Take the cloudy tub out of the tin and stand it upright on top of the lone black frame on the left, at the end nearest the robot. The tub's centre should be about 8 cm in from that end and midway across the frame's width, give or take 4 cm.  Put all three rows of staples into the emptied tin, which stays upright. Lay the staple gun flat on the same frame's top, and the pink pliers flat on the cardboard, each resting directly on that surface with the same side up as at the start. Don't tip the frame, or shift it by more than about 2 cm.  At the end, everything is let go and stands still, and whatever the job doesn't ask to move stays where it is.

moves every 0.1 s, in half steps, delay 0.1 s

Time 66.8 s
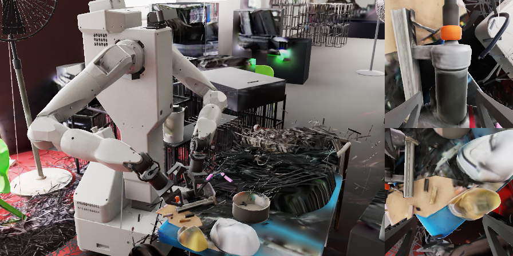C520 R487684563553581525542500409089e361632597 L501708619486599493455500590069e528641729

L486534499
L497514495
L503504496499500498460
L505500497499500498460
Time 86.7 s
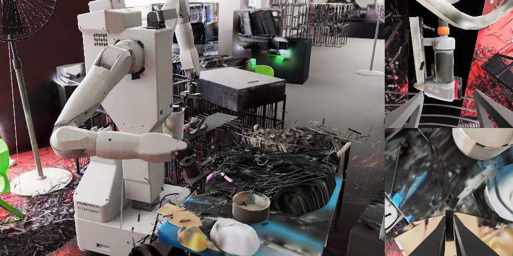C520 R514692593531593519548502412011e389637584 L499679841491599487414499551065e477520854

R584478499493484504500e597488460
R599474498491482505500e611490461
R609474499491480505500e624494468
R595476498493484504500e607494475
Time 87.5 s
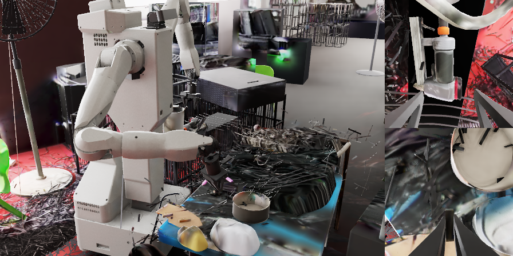C520 R532690595523596518559501419011e412636578 L499679841491599487414499551065e477520854

R615478509491478505500e632496498
R622480510490476503500e640496505
R630482512490476503500e646496513
R609482511492480502500e620496514
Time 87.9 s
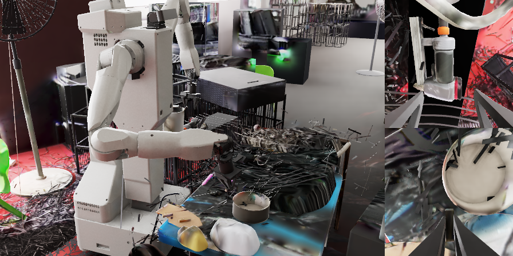C520 R546690597517597517568501426011e429636579 L499679841491599487414499551065e477520854

R595506511492484502500e605506524
R584532511494486501500e589516533
R567548513498490501500
R531558510
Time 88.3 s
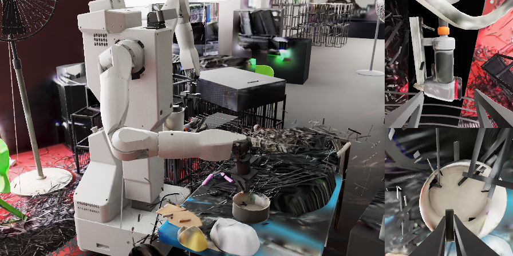C520 R560695599515598516574500432011e442638583 L499679841491599487414499551065e477520854

R510556501
R499548498
R499540498
R502530499
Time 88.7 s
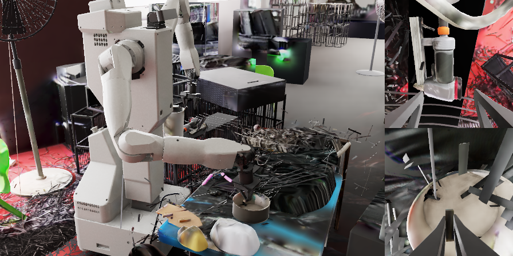C520 R560706599513598515574501432011e445642587 L499679841491599487414499551065e477520854

R502524503
R501520502
R503516501e500516516
R502516499e500516516
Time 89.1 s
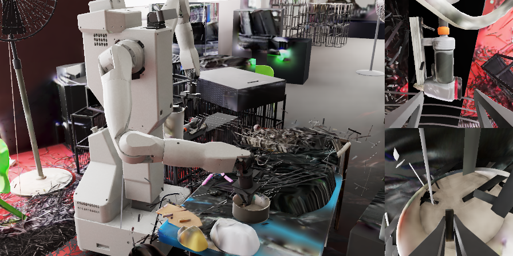C520 R561710598514598515574500432011e445644589 L499679841491599487414499551065e477520854

R500516504
R501516502
R501514502
R501506502
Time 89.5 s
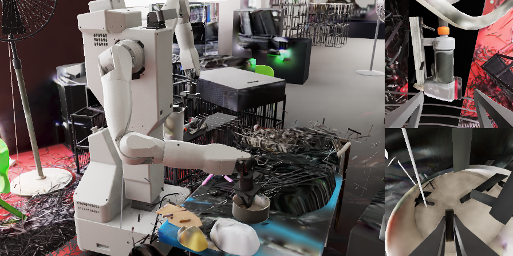C520 R561712598514598516573500432011e445645591 L499679841491599486414499551065e477520854

hold
hold
hold
R502500499499498498507
R502500499499498498507
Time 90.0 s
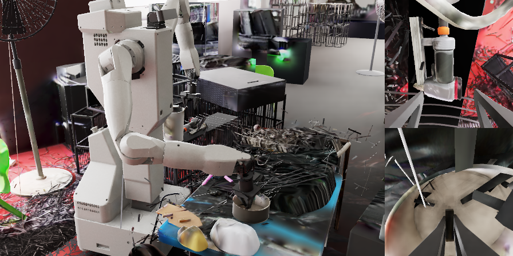C520 R561713598514598516574500432012e445645591 L499679841491599486414499551065e477520854

R500500500500500500505
hold
hold
hold
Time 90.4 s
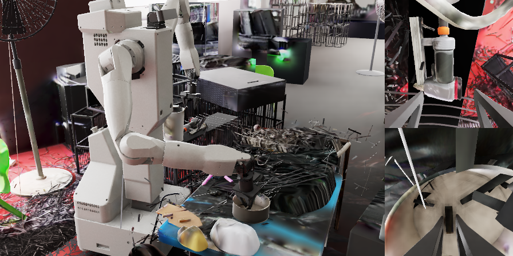C520 R561712599514598516574500432016e445645590 L499679841491599486414499551065e477520854

R500474500
R500446500
R499410498
R500386488
R470392471499510498510
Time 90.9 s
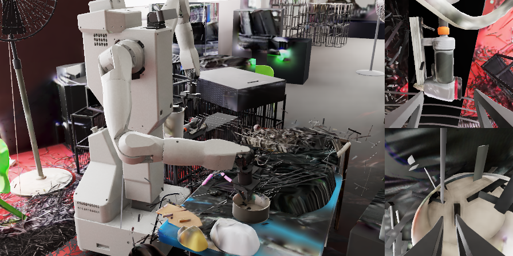C520 R559700601512598517574502433016e442642587 L499679841491599486414499551065e477520854

R437414462499520498510
R412468464499520503506e412494473
R407514469499518507500e413508491
R410536486502516508500
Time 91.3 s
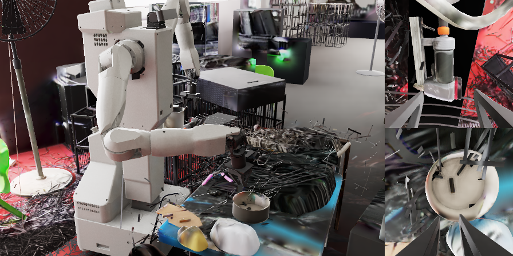C520 R548686591517598513564499423026e432638581 L499679841491599486414499551065e477520854

R436528499503510505500
R442516491504512503500
R439508477503516501500
R420518480504520503500e428576576
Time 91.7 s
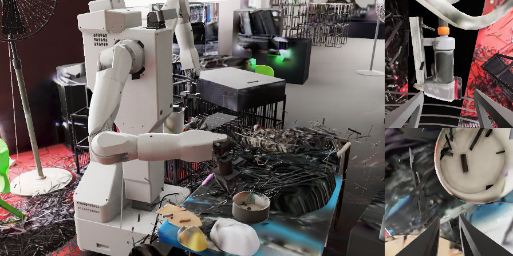C520 R537688588518598512557500418026e419645586 L499679841491599486414499551065e477520854

R424528499505514504500e437562567
R413536500506516506500e431562573
R409532493506520503500e426554573
R409528489506522503500e425546571
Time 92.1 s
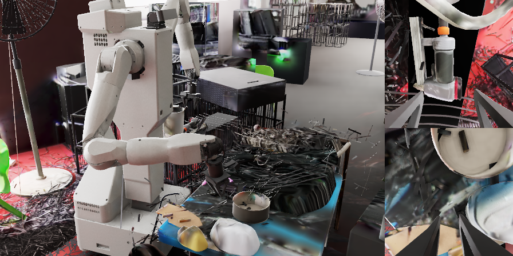C520 R526692587517598513550503413026e411652594 L499679841491599486414499551065e477520854

R431522490504516503500e446530551
R433524494504514503500e447524548
R430520493504514503500
R425520493505516502500
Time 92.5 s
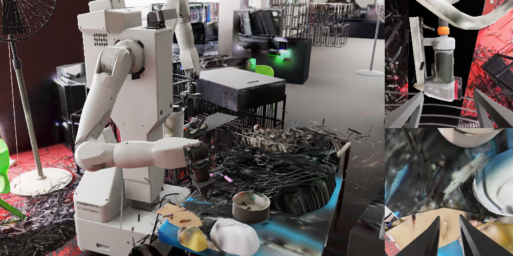C520 R511695582518598513538505408026e400658605 L499679841491599486414499551065e477520854

R446518493504512503500
R452516497504512503500
R455510493503512501500
R451510495504512500500
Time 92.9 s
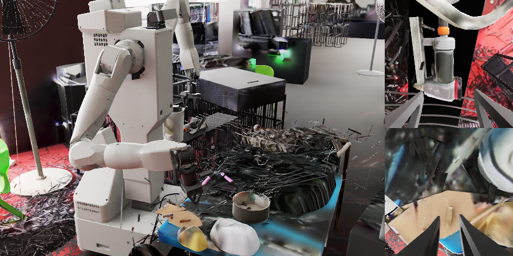C520 R503696580519597513531507405026e393660611 L499679841491599486414499551065e477520854

R456514495503508501500
R470508496501506502500
R476506497501506502500
R480502497
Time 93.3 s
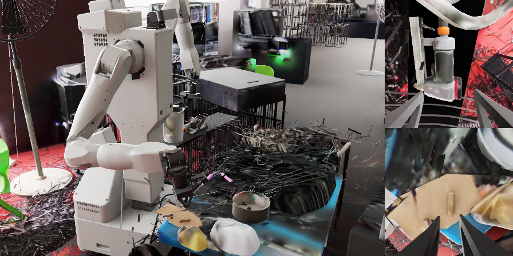C520 R495698578518598512525507403026e388661616 L499679841491599486414499551065e477520854

R484504500502504499500
R483504498
R486502499502504499500
R487502501
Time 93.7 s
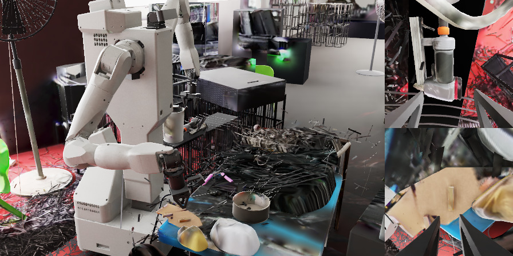C520 R492699578518598512523508403026e386662618 L499679841491599486414499551065e477520854

R487502498502504499500
R493502499
hold
hold
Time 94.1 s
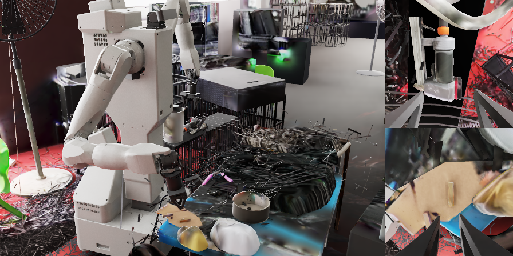C520 R490700577519597513521509403026e385662619 L499679841491599486414499551065e477520854

hold
R504514503
R508532502
R512542505
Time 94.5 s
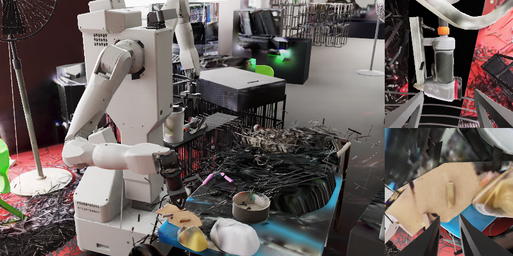C520 R491702576519597511521507402026e386663621 L499679841491599486414499551065e477520854

R512546505
R513544507
R512544505
R512538505501498502500
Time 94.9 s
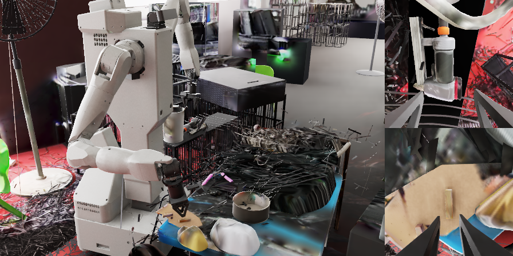C520 R493710577519597512521508402026e389665624 L499679841491599486414499551065e477520854

R512534505
R509522500e523516526
R506512499e521516530
R505506504501502497483
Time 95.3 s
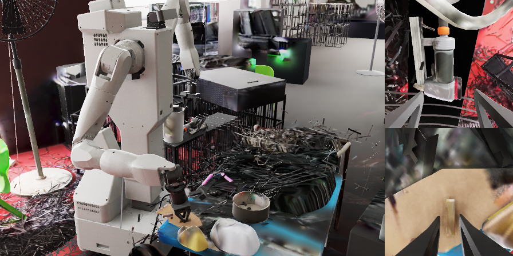C520 R494716578518598512522508403026e392667627 L499679841491599486414499551065e477520854

R502502503502500499483
R500500500500500500493
hold
hold
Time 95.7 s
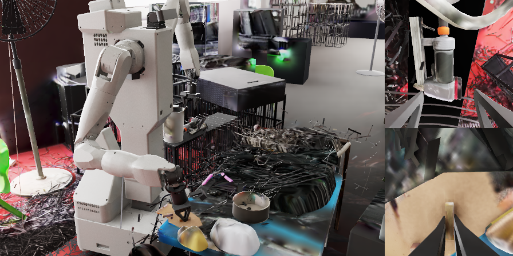C520 R495716579519597513522509403011e393668629 L499679841491599486414499551065e477520854

hold
R499478498
R501456497
R502446495
R501448493
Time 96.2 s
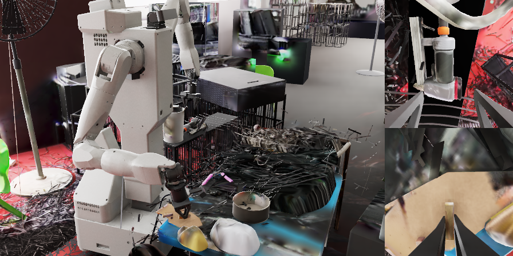C520 R495710579519597514522510403011e392667627 L499679841491599486414499551065e477520854

R499470494
R498490497
hold
hold
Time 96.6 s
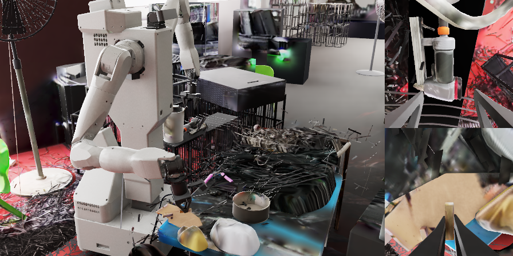C520 R495706579519597513522508403011e391666624 L499679841491599486414499551065e477520854

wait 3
R503474501
R505450502500498500500
R534428504497490499500
R561416503495484498500
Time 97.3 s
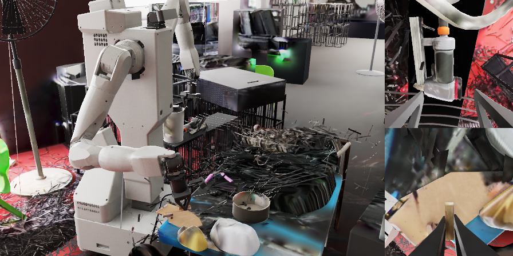C520 R495700580517597515522511403011e393664620 L499679841491599486414499551065e477520854

R580436504494480497500
R584462506494482494500
R578482512496482497500
R547490506497488499500e532486464
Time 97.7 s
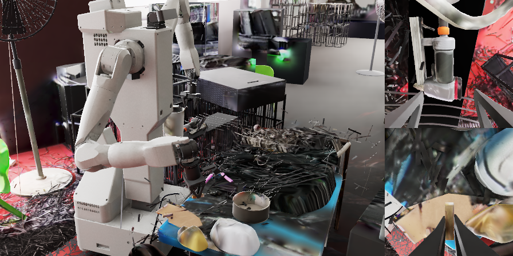C520 R511691583517597514535507407011e401662611 L499679841491599486414499551065e477520854

R549488502496488497500e533482461
R559488499496486497500
R579486502496484497500
R558486506498488497500
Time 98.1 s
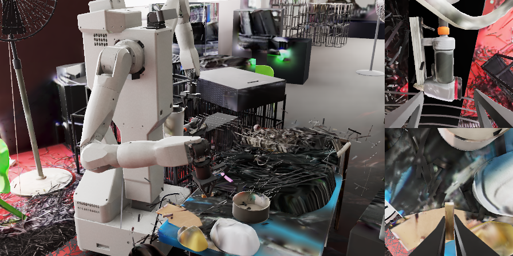C520 R523690585516598514546505411011e411660605 L499679841491599486414499551065e477520854

R555488508498488497500e544486476
R561496512499484498500e549484473
R576490508496482497500
R556482498497490495500
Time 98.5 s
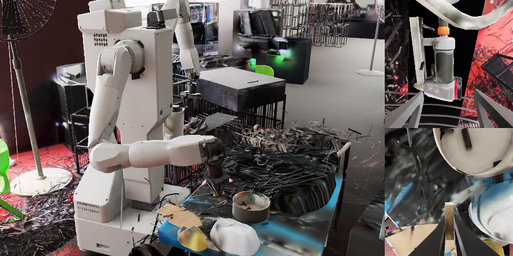C520 R532692588514598515554505416011e420658602 L499679841491599486414499551065e477520854

R557484503498490497500
R564494512499484498500e557482482
R579492515498482497500e569478480
R554484507498488497500
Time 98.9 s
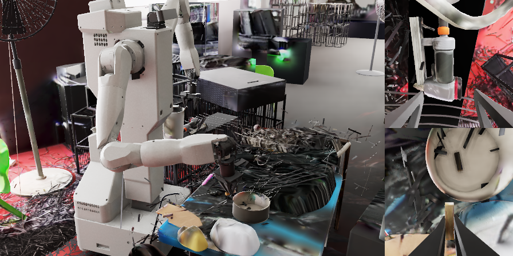C520 R544692591513598516562504422011e430656600 L499679841491599486414499551065e477520854

R554486502498490497500
R565496505498486497500
R580502513498482497500
R557498521500488496500e549482493
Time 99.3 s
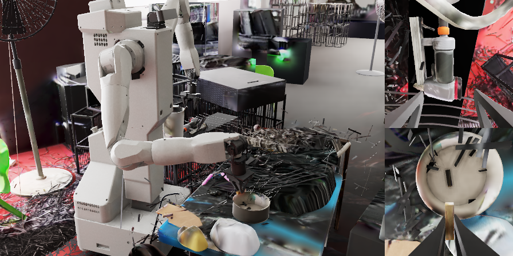C520 R555691591513598515569502428011e440654599 L499679841491599486414499551065e477520854

R541518512501492497500e528486493
R530540497499492498500
R534558491497494499500
R523560508
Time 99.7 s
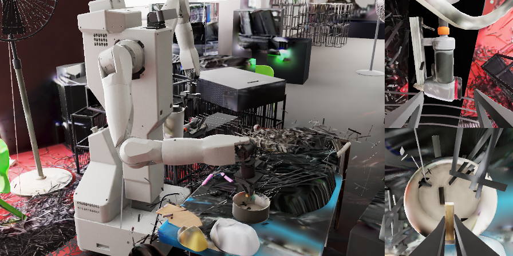C520 R562698591514598514573500431011e447653601 L499679841491599486414499551065e477520854

R513552516
R506542510e502504508
R501536506e498502501
R499528498
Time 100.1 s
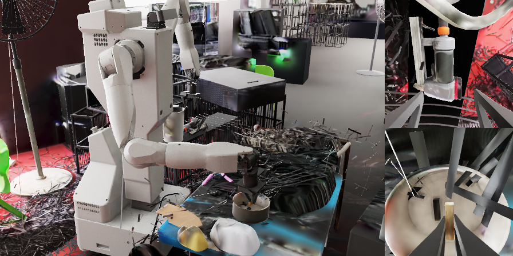C520 R564708595514598515574500433011e449655604 L499679841491599486414499551065e477520854

R500522496
R503516498
R503514501
R504512507
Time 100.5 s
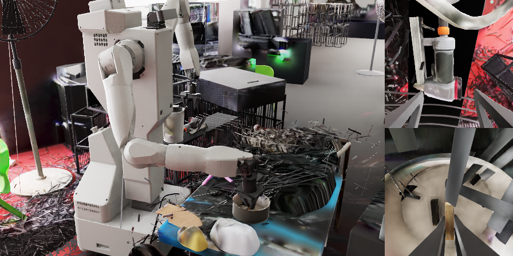C520 R563712593513598514574500433011e449655605 L499679841491599486414499551065e477520854

R504514507
R503516505
R502510503
R502504503
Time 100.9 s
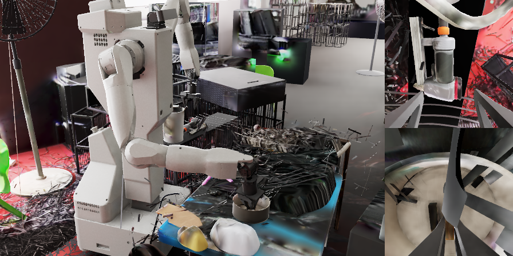C520 R563714593513598515574500433011e450655606 L499679841491599486414499551065e477520854

R503500505
R504498503
R504498503
R505498504
R502498503
hold
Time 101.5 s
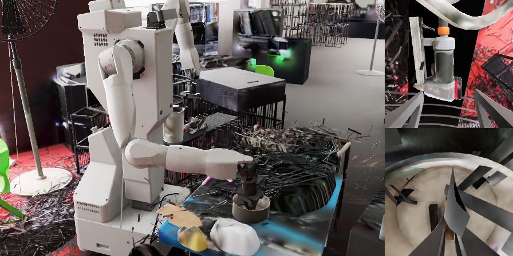C520 R564714594513598515574500433011e450656606 L499679841491599486414499551065e477520854

hold
hold
R500500500500500500507
R500500500500500500507
R500500500500500500505
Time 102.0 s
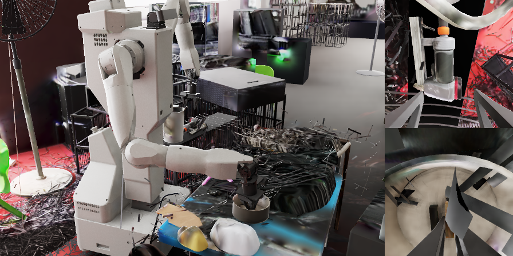C520 R564714594514598515574500433016e450656606 L499679841491599486414499551065e477520854

hold
hold
hold
R500476500
R500452500
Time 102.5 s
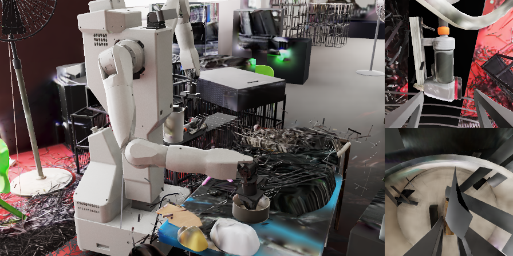C520 R563714594513598516574501433017e450655605 L499679841491599486414499551065e477520854

R501418497
R500396488
R477396483496504497500
R450408484496508497500
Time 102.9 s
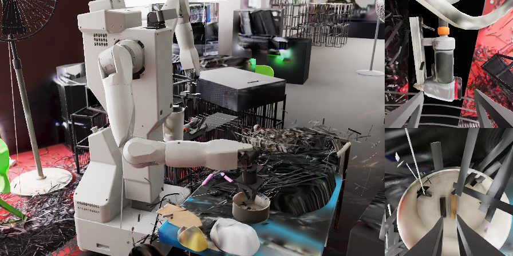C520 R562693595515598516573500432017e444652599 L499679841491599486414499551065e477520854

R425456484497510499510e420482451
R414500486497510504510e411490460
R410520486498510505505
R414518493499510503500
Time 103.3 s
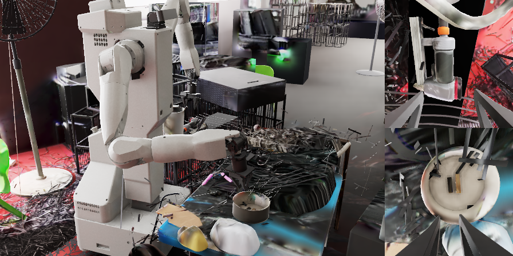C520 R548689591516598514568499427026e433650593 L499679841491599486414499551065e477520854

R417518503501510502500
R419518499499510503500
R417518491499510503500
R416516494499510503500
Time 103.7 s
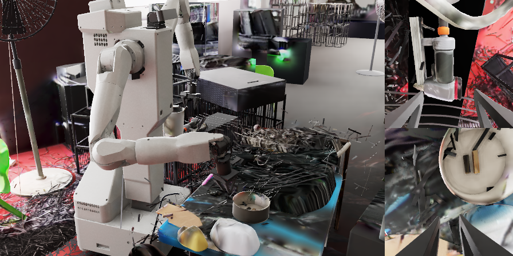C520 R534691592517598513563500422026e417651592 L499679841491599486414499551065e477520854

R416516496499510503500
R417518498499508503500
R415520499500508504500
R415520499502510503500
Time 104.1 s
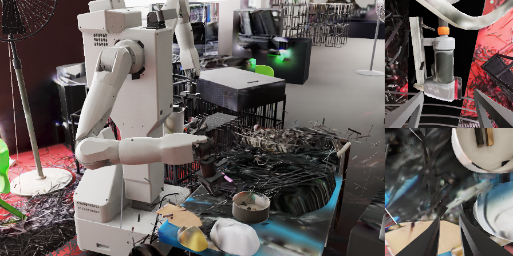C520 R519693590518598512557499418026e402650594 L499679841491599486414499551065e477520854

R418518500501510502500
R416518501499510503500
R415520504502510503500e423510547
R415520504502510503500e426514557
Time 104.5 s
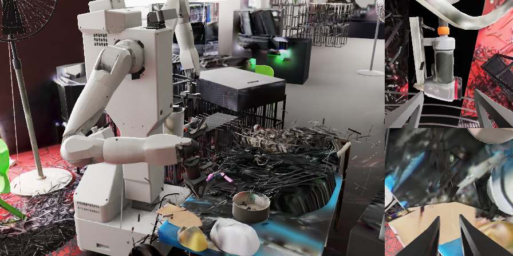C520 R502694587519598509550499413026e386650599 L499679841491599486414499551065e477520854

R419522506501510502500
R417522512502508503500
R422520507502508503500
R436514504501508502500e451510559
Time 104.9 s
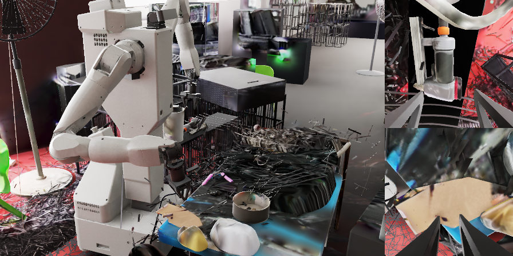C520 R489697587518598509545500411026e375651608 L499679841491599486414499551065e477520854

R449512503501506502500e464516559
R462510510502506499500
R470508508
R474508503501502502500
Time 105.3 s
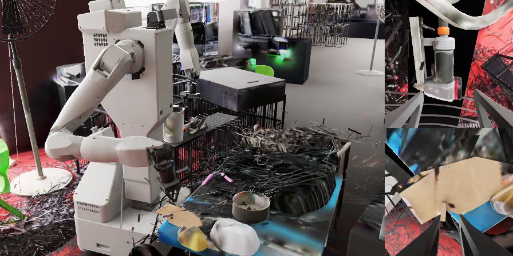C520 R481699588519598509542500409026e369652616 L499679841491599486414499551065e477520854

R478504498e491510530
R482502496500504500500e494514535
R486504503
R484504504
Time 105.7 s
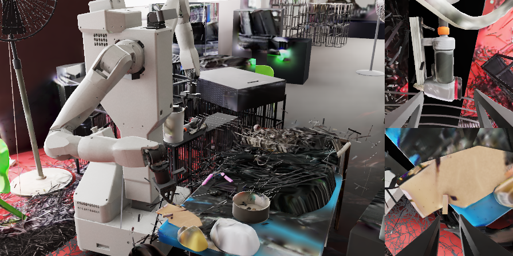C520 R478699587519598508539500408026e366653621 L499679841491599486414499551065e477520854

R482504501
R486504503500502500500e496508525
R494502501e502510520
R498502505
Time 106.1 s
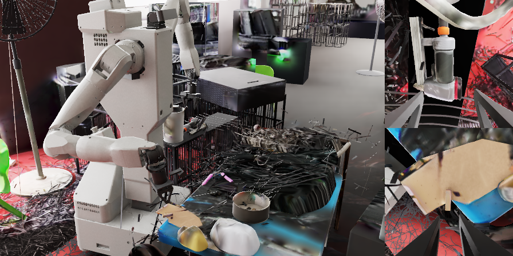C520 R475699586520598508538500408026e365654623 L499679841491599486414499551065e477520854

hold
hold
hold
R503516501
R505534504500502500500
